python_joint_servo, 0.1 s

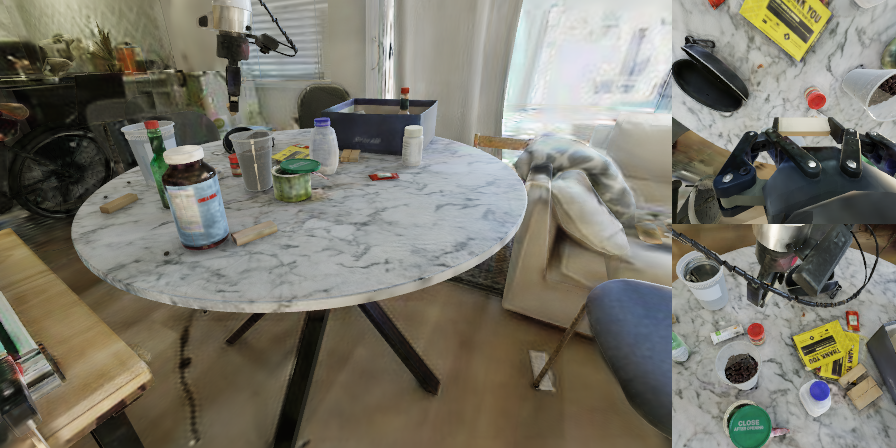R joints -11 29 21 -97 -4 117 -134, 627 105 159, -14 9 -99, -58 -81 1, 75. Camera 82 -643 284, 69 55 -47, 60 -80 -4
arm.servo_j([-0.189, 0.506, 0.370, -1.689, -0.069, 2.042, -2.347])
arm.gripper.move(0.075)

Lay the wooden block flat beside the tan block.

arm.servo_j([-0.182, 0.144, 0.380, -2.181, -0.096, 2.327, -2.173])
arm.gripper.move(0.059)
